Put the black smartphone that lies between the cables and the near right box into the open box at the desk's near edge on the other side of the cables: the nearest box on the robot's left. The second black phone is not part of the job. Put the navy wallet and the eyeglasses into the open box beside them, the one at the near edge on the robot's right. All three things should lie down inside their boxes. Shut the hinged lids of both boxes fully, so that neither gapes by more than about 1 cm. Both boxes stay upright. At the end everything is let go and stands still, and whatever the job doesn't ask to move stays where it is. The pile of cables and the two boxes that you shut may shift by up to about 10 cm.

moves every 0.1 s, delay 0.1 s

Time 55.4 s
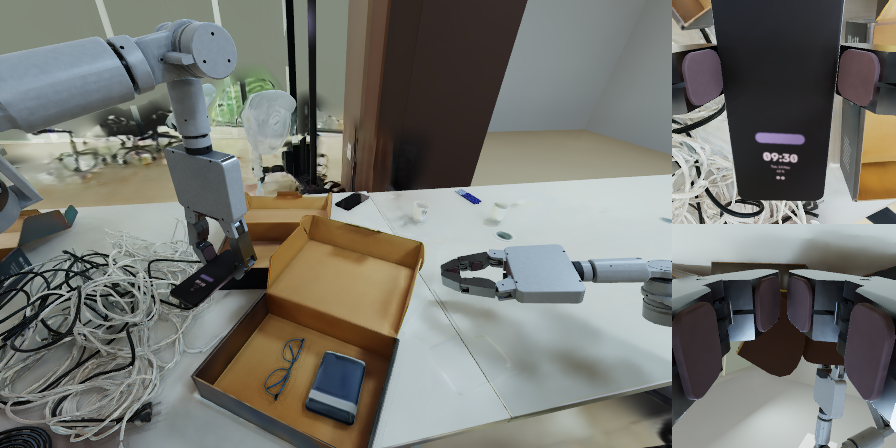C532 R576629394408530524476506403020e677577289 L439616380500600500588500452064e394524314 E500532

L470484480502503499490
L459480473502504499490
L452476471502504498490
L451475469503505498490
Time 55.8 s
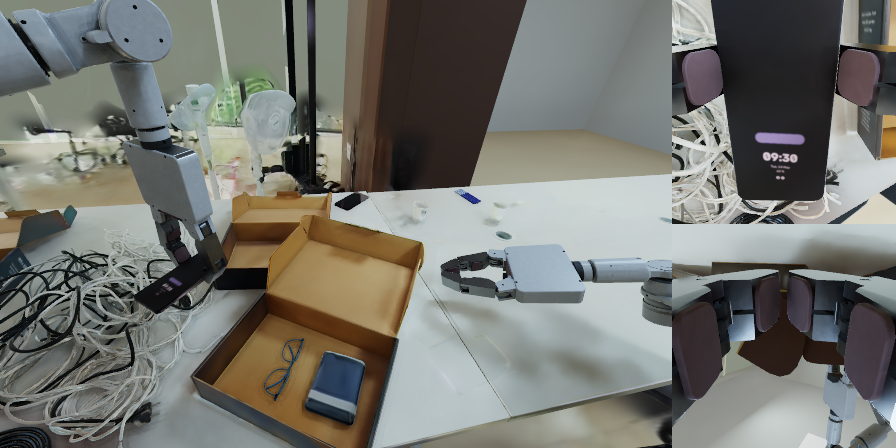C532 R576629394408530524476506403020e677577289 L426609370502600502585500447064e374520308 E500532

L447479472503505498490
L443482476502505498490
L440488483
L438493489500501500490
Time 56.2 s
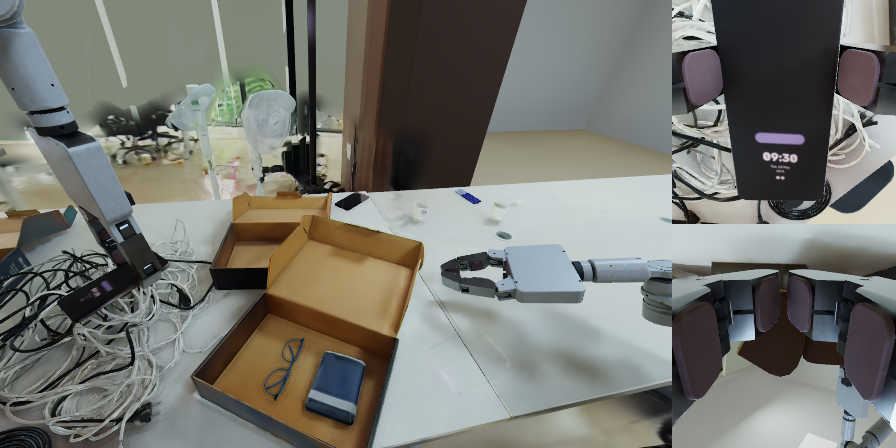C532 R576629394408530524476506403020e677577289 L402601358504600505581499441064e350520295 E500532

L437497493499501501490
L437500496499501501490
L437501494499501500490
L437501491499501500490
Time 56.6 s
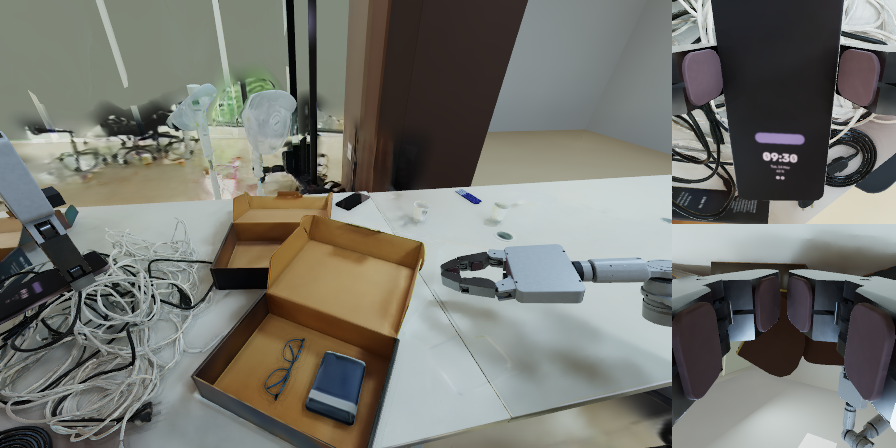C532 R576629394408530524476506403020e677577289 L375600354503600504579500438064e337525287 E500532

L439502486500501500490
L440503481500501500490
L442504476499501501490
L444505472499501500490
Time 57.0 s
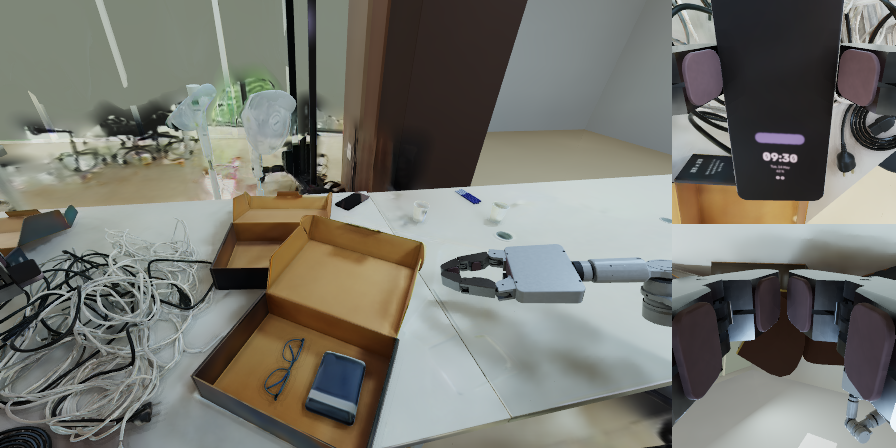C532 R576629394408530524476506403020e677577289 L348601346502600502577500437064e326532277 E500532

L446506467
L448506463500501500490
L450506462
L451507461500501501490
